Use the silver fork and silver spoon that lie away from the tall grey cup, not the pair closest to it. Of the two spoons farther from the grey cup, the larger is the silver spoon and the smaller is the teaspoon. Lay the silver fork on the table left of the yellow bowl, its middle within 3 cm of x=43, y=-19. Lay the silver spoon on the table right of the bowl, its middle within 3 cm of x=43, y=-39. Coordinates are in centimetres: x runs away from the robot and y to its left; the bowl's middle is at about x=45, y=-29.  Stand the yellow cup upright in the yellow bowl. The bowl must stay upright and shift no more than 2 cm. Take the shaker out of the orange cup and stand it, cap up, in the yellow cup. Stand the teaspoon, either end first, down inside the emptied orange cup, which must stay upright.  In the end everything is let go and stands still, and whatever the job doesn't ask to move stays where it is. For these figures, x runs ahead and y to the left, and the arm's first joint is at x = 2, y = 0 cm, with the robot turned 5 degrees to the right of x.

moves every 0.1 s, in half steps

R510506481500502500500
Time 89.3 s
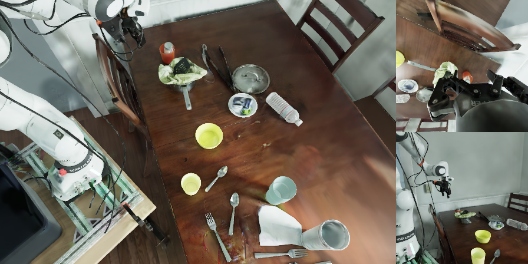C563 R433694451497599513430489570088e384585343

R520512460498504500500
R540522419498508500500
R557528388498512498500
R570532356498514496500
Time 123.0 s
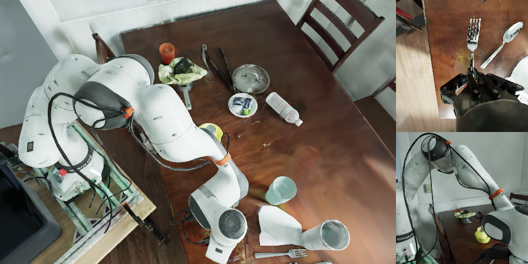C563 R521753275500600501592500538013e452616338

R388468646500530500490
R380480647496530498490
R380484645496532498490
R382482643496532496490
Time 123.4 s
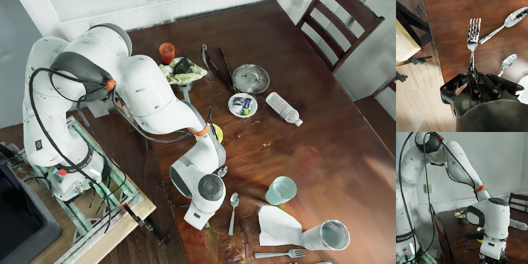C563 R505752298497600501597503522013e441605348

R386478640497534494490
R390476638497534494490
R394476640497534494490
R400476641499536492490
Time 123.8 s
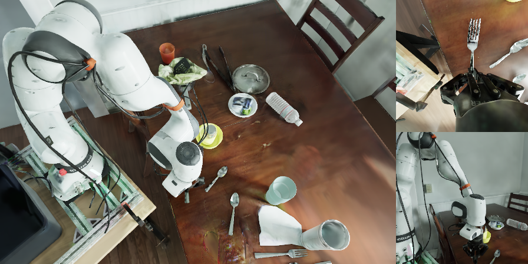C563 R488752320496600500600504504013e428597354

R413480648499542492490
R423484653499550492490
R448490654499558492490
R469496652499564490490
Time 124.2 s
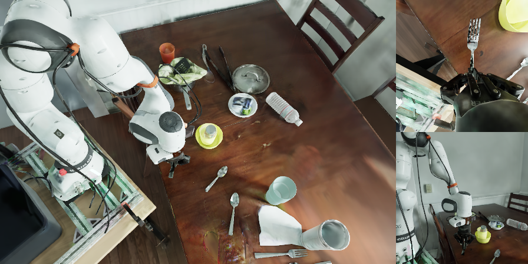C563 R475752345496600500598504478013e417592357

R494502639499566490490
R513506629499568490490
R530512614499562492490
R545518602497554492490
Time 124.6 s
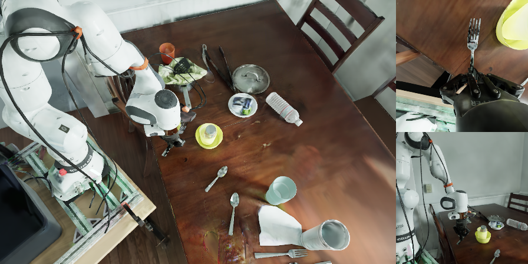C563 R472753366497600502586503448013e413593364

R557524583495538492490
R560528570495524494490
R558530554496514496490
R557530542496508496490
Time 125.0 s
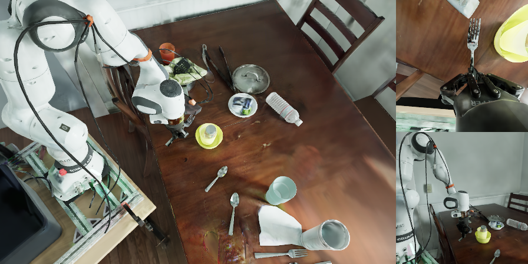C563 R477756376498600501579502438013e414597372

R552530533498506496490
R547530525
R542528518
R538526514
